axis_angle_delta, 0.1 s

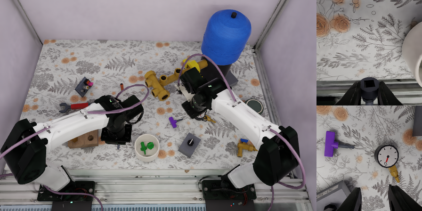R 282 -175 156, 34 -4 -94, 53 -81 23, 27. L 162 114 105, -2 1 -100, -6 -100 -1, 18. Camera -161 4 956, 49 -4 -87, -1 -100 4

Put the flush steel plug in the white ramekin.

right position: 1.5 -0.4 0.4; rotation: 0.81 0.17 -0.56 13.8; gripper: 2.8
left position: -0.1 -4.4 0.0; rotation: -0.09 -0.11 -0.99 5.1; gripper: 0.0
